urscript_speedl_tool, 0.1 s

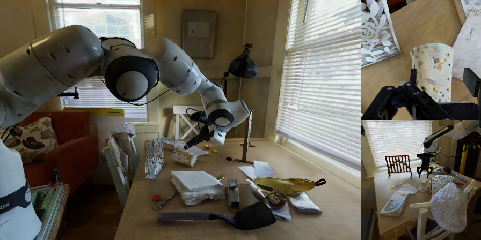R 48 322 857, -62 65 44, 58 1 81, 66. Camera 424, 0 21 98, 100 -1 0

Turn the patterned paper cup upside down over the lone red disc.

speedl(in_tool([-0.012, 0.002, 0.022, -0.02, 0.00, 0.02]), a=5)
rq_move(53)
